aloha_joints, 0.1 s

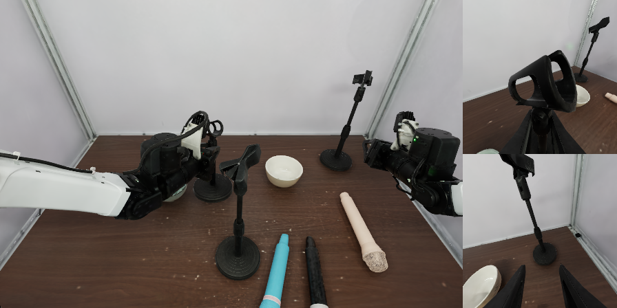R joints 4 83 37 31 4 14, 435 -386 180, 96 -2 -26, -7 -98 -21, 50. L joints -45 104 58 37 -15 -2, 407 54 194, 85 -49 -17, -50 -87 -1, 26. Camera -86 8 581, 77 -1 -63, -1 -100 0
[-0.783, 1.821, 1.009, 0.649, -0.259, -0.031, 0.28, 0.064, 1.450, 0.643, 0.538, 0.070, 0.247, 0.54]

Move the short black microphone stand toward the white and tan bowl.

[-0.667, 2.063, 1.260, 0.709, 0.119, 0.023, 0.00, 0.023, 1.717, 0.778, 0.945, -0.054, 0.089, 0.54]
